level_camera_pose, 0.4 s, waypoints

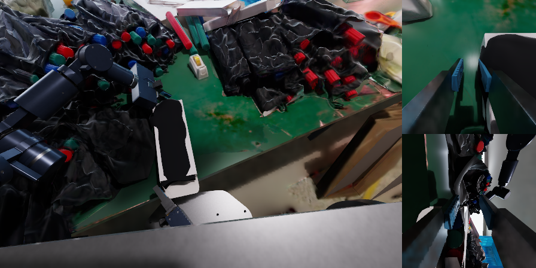R -131 569 89, -65 -1 76, 1 -100 -1, 32. L -133 584 465, 63 76 15, 23 1 -97, 24. Base. Head -6 63. Camera 619, 0 89 45, 100 0 0
R467642272435499576501400499032 L467646366563576515523501403024 B500500500 E500500

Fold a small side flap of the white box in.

R472643276435500576500400500033 L467646366563576515523501403025
